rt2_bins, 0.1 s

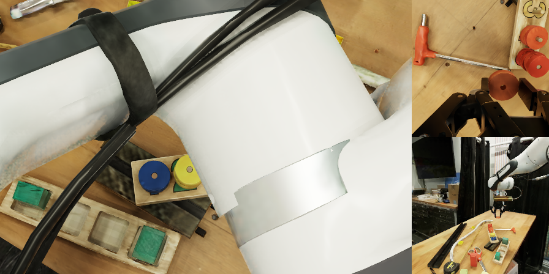R 610 -171 132, -2 3 -100, 63 78 2, 35. Camera 461 -134 677, 20 17 -96, 64 -76 0

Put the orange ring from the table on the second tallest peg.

0 130 138 129 128 130 128 183
